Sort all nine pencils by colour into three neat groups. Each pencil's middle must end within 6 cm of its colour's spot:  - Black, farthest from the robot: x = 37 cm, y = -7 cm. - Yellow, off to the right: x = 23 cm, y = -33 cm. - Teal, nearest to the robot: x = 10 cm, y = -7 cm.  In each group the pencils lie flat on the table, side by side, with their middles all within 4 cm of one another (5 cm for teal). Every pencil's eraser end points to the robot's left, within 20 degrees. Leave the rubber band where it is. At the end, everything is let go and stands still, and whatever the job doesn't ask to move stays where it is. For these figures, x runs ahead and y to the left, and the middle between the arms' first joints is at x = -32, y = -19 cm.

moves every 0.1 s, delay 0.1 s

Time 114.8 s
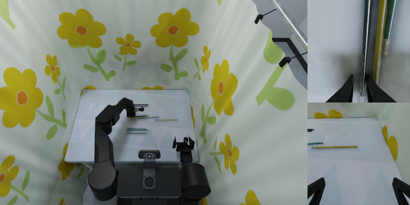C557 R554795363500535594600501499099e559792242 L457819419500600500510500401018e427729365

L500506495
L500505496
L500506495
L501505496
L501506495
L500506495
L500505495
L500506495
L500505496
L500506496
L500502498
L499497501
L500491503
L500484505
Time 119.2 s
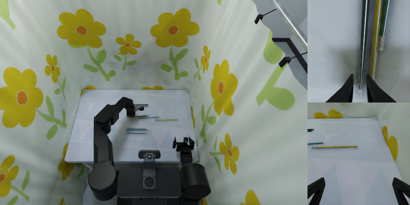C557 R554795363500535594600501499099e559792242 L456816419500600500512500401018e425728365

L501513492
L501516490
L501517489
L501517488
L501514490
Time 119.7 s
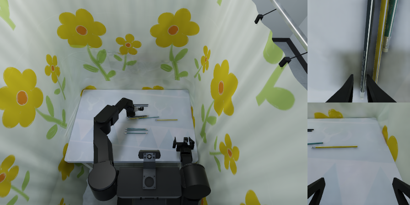C557 R554795363500535594600501499099e559792242 L456818419500600502513502401018e424729365

L501512491
L501511492
L501511493
L500511495
L501509497
L501507498
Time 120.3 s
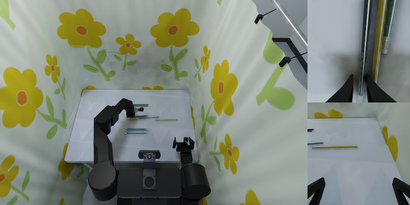C557 R554795363500535594600501499099e559792242 L456819419501600501513501401018e424730364

L504506496
L504506496
L504506496
L504506496
L504506496
L504506496
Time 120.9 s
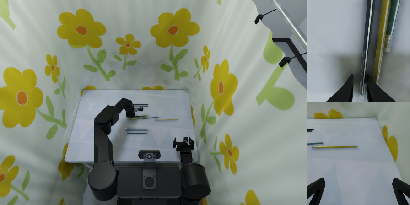C557 R554795363500535594600501499099e559792242 L455820419500600501513501401018e425730365

L504506496
L504506496
L504506496
L504506496
L504506496
L504506496
L502502499
L500498502
L500491504
L500485505
L501483504
L502482504
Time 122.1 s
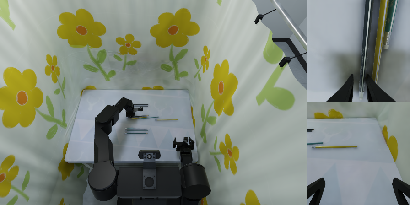C557 R554795363500535594600501499099e559792242 L455818419499600499512499401018e426729365

L502488499
L502493497500500499500
L504497496499501499500
L505500497
L504500497
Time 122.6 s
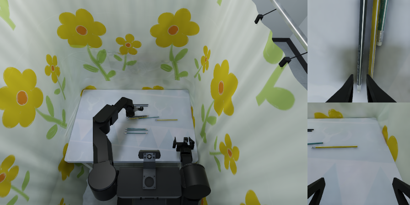C557 R554795363500535594600501499099e559792242 L455816418498600499511499401018e423728365

L504501498499500499500
L502501499
hold
hold
hold
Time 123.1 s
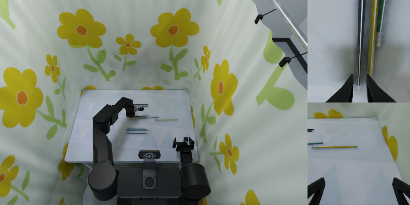C557 R554795363500535594600501499099e559792242 L455816417498600499511499401018e423728365

L502501499
L502501499
L501501499
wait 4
L501501501501502500500
L500501504502503500500
L498504503502502501500
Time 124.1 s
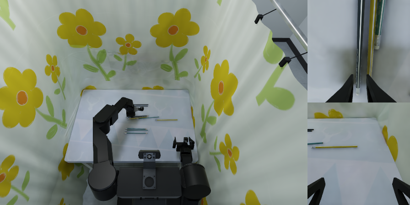C557 R554795363500535594600501499099e559792242 L456816418500600499510499401018e423728365

L499507502502501501500
L499508500502501502500
L499509499502501502500
L499509497
L499509495
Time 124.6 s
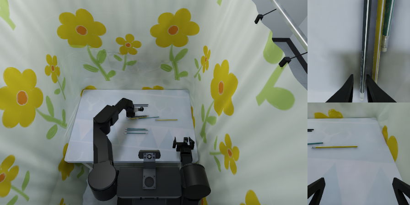C557 R554795363500535594600501499099e559792242 L456818419501600502510502401018e424729364

L499507495
L497506496
L497507496
L497507496
L497507495
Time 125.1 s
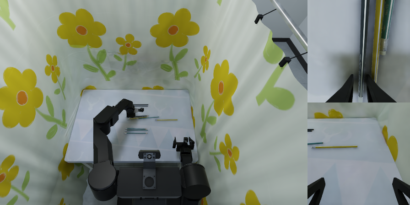C557 R554795363500535594600501499099e559792242 L457819418501600503510503401018e424730364

L497507495
L497507495
L497507496
L497507495
L497507496
L497507496
L497507496
L497507495
L497507495
L497507496
L497507495
L497507496499501502491
L497507495499501502491
L498507496500500502485
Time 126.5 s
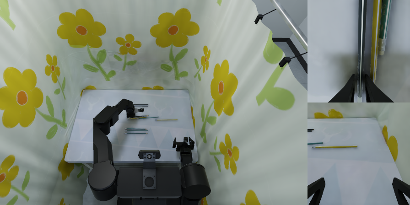C557 R554795363500535594600501499099e559792242 L457820418501600502509502400012e424730364

L498507497501500501490
L499498500500500501494
L501489504500500501494
L500482505500500501494
L500477506
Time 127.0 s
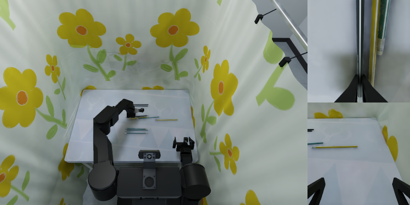C557 R554795363500535594600501499099e559792242 L457819417499600501510501400006e424729364

L498472519508502501494
L497470530512504501494
L492477536514504501494
L491484541515503502494
L491492537513502502494
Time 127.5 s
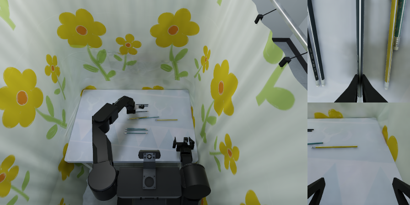C557 R554795363500535594600501499099e559792242 L457812427501599515505515401006e424725365

L495496532512503503494
L496495522508502503494
L494499517506501503494
L494502516507501503494
L495504512506501502494
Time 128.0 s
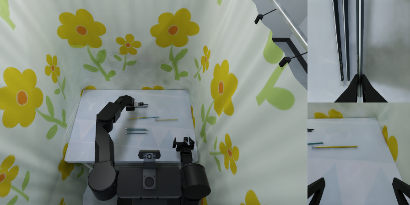C557 R554795363500535594600501499099e559792242 L456813438501596529501529404006e429725367

L497503507503501502494
L496507502502500503494
L498509501502501502494
L498511498
L498510499502501502494
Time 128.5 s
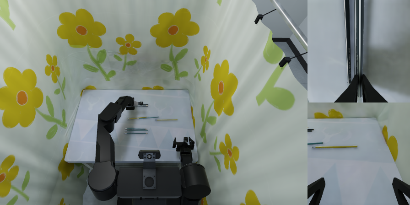C557 R554795363500535594600501499099e559792242 L455815441502594535501535406006e431726367

L498507501503501502494e498507498
L498507499
L501505498
L498501500
L499499501
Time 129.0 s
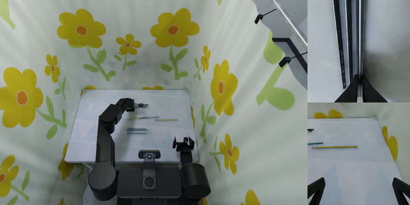C557 R554795363500535594600501499099e559792242 L455818441501593536500536407006e431729366

L499498502
L499499501
L499499501
hold
hold
hold
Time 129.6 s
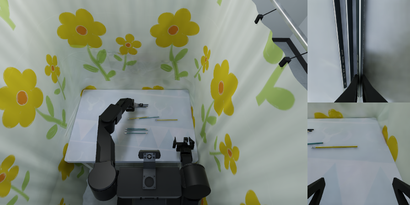C557 R554795363500535594600501499099e559792242 L454818441500593537500537407006e431729366

hold
L500499501500500501514
L500499501500500501506
hold
L502499500
L502499500
hold
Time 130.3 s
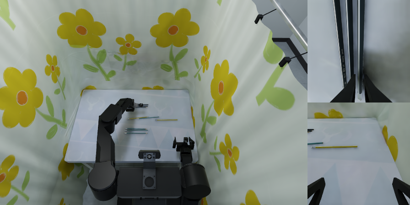C557 R554795363500535594600501499099e559792242 L454818441500593537500537407012e431729366

hold
L501492499
L501485497
L503477491497500497512
L498470489495498497512
L499475484492497496507
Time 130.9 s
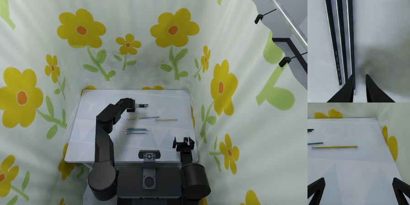C557 R554795363500535594600501499099e559792242 L455815437498595532500532405019e427727366

L505485475488497495500
L506494471488497495500
L503498472489496495500
L499503474489496496500
L499509473489497497500
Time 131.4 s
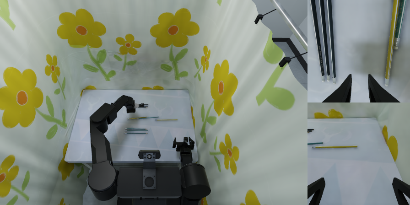C557 R554795363500535594600501499099e559792242 L458808425503599513508513401022e420725364

L500512475491497497500
L500512478492498496500e490515493
L497512484494498497500
L498514489495497497500
L496512494497498499500
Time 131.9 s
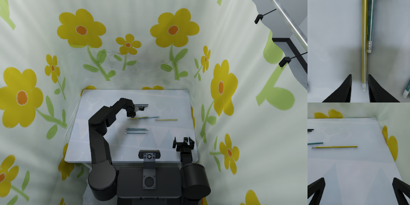C557 R554795363500535594600501499099e559792242 L460813415507600500510500401022e417729362

L496510498
L498510498
L499513497500499500500
L499514496501499500500
L499513495
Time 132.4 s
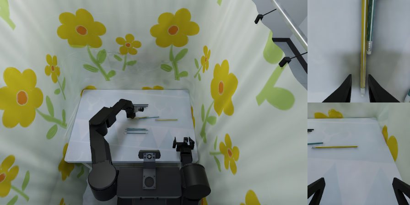C557 R554795363500535594600501499099e559792242 L459816415508600500512500401022e417731362

L498512494
L498511494
L498510493
L498510493
L498507494
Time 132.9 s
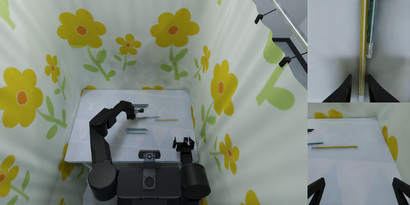C557 R554795363500535594600501499099e560792242 L459819414508600501513500401022e417733361

L498505496
L498505496
L497505496
L497505496
L497505496
L498505496
L499505496
L499505496
L499505496
L499505496
L499505496
L499505496
L499505496500501500485
L499505495500501500485
L499505497499499500483
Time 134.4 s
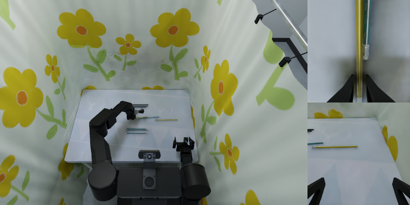C557 R554795363500535594600501499099e560792242 L459819414509600501511500401011e417733361

L499506497499499500493
L497497503499498501494
L498488506499498501494
L499482507500499500494
L502475508
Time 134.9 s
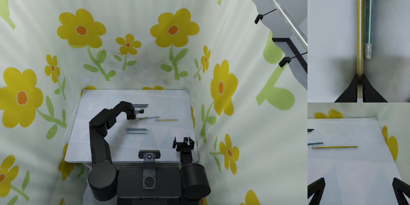C557 R554795363500535594600501499099e560792242 L459819413507600499512498401006e417733361

L515471507
L527467507504501499494
L525473507504502498494
L530479504502503497494
L536483504502502498494
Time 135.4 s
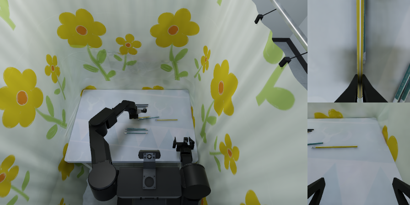C557 R554795363500535594600501499099e560792242 L465814411506600499511498401006e417731362

L544482503503503498494
L547482501502504498494
L544484501502503498494
L541486502503503498494e522503505
L540487501502503499494e523504504
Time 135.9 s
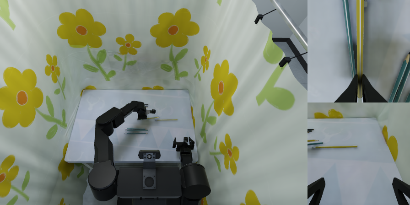C557 R554795363500535594600501499099e560792242 L483811410506600500507500400006e427733364

L542491499
L541498495500502498494
L536500497
L533500499501501500494
L525500500
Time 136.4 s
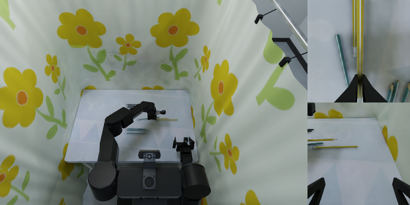C557 R554795363500535594600501499099e560792242 L502809407508600501502501400006e439734366

L526502499
L523504500500500500494
L518504500
L515506500501501501494
L509508502
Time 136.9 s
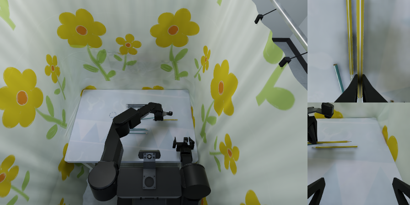C557 R554795363500535594600501499099e560792242 L514811406509600502500502400006e450735366

L507509501
L506506501
L503505502
L501505502
L500506502501500501494
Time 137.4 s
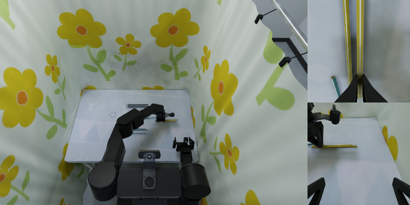C557 R554795363500535594600501499099e560792242 L517815406509600502500502400006e456736365

L501507501
L501506501
L500505502
L500502502
L499499502
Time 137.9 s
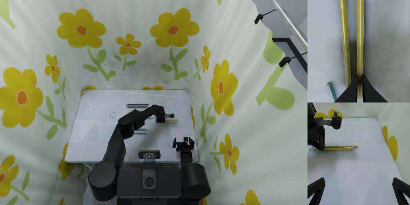C557 R554795363500535594600501499099e560792242 L518818406508600502500502400006e457737364

L500498502
L501498502
L500498502
L500498502
L500498502
L501498502
L501498502
L500497502
L500498502
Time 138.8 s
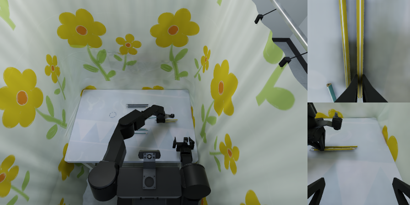C557 R554795363500535594600501499099e560792242 L518819406508600502500502400006e458738364

hold
hold
hold
hold
L500499501501500499514
L500499501501500499506
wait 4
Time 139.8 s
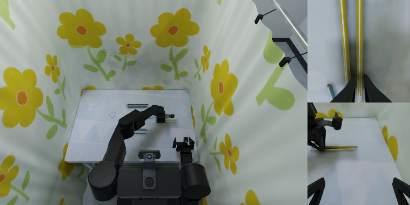C557 R554795363500535594600501499099e560792242 L518818406508600503500503400012e458738364

hold
L496492500
L495484500
L488478504499499500516
L482475509499498500516
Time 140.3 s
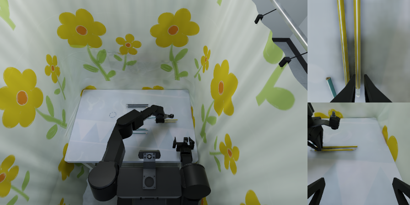C557 R554795363500535594600501499099e560792242 L515816405506600503500503400015e454737365

L474482514499496501509
L468490515498495502500
L476495511498496501500
L476497512498496501500
L471499513498495501500
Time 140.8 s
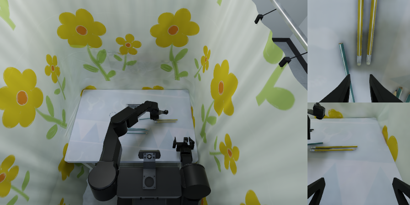C557 R554795363500535594600501499099e560792242 L503811410502600500503500400026e446734366

L469502515499494502500
L470504513498495501500
L484502508499497501500
L491504507500497501500
L494507505
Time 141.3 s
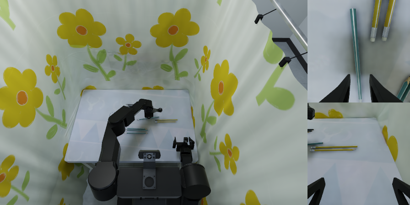C557 R554795363500535594600501499099e560792242 L492813414500600498509498400026e443733366

L493508504
L498508501
L502510498
L504512497
L504511497501500500500
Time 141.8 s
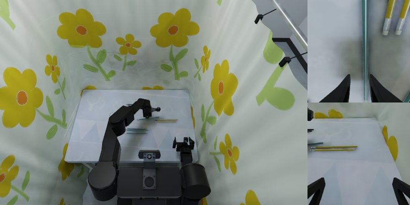C557 R554795363500535594600501499099e560792242 L489815416500600499510499401026e444733366

L504512496e502510497
L502514491
L506514488497499498500
L504512491
L505509492
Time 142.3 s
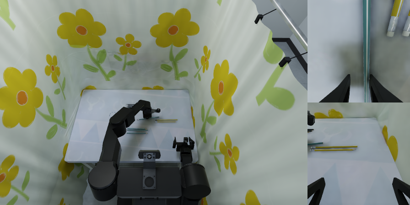C557 R554795363500535594600501499099e560792242 L489819416498600501511501401026e445735366

L503508493
L504507493
L503506494
L503506494
L503506494
L503505495
L503505495
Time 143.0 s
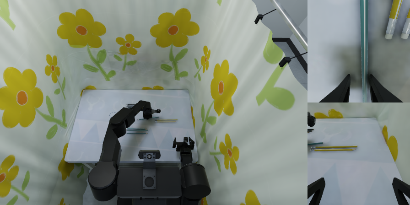C557 R554795363500535594600501499099e560792242 L489820415499600501511501401026e445736365

L501505496
L500505496
L500505496
L500505496
L500505496
L500505496
L500505496
L500505496
L500505496
L500505496
L500505496499501500481
L500506496499501500481
L499506497500499500481
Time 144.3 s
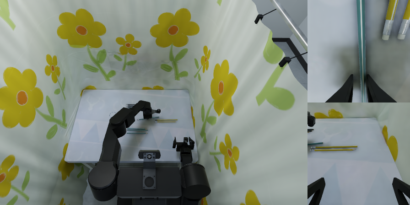C557 R554795363500535594600501499099e560792242 L490820415500600500510500401012e444736365

L499503497500500500493
L500493500499500500494
L500485503499500500494
L499478505500500500494
L499472506
